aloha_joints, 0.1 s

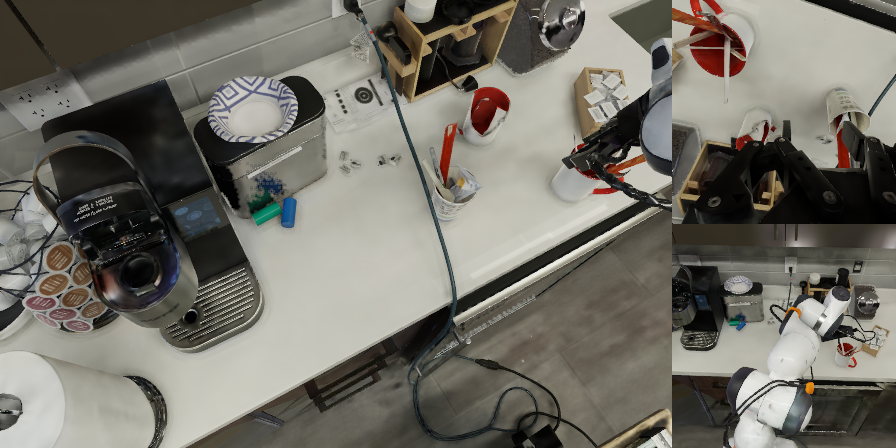R joints 2 -7 -26 -119 11 128 -49, 554 -214 266, 32 8 -95, -31 95 -3, 55. Camera 334 342 902, 39 -19 -90, -43 -90 0
[0.036, -0.128, -0.457, -2.072, 0.198, 2.237, -0.864, 0.62]

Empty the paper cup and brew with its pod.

[0.025, 0.073, -0.499, -1.862, 0.244, 2.107, -1.009, 0.55]
